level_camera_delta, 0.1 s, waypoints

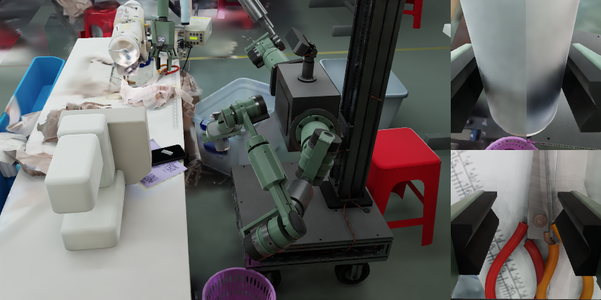R -266 845 1869, -4 98 -19, -97 1 25, 37. L -16 799 1245, -7 65 76, 97 -14 21, 44. Camera 892, 0 56 83, 100 0 0

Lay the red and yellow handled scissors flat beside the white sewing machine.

R504494500500500500505 L499500500500500500456
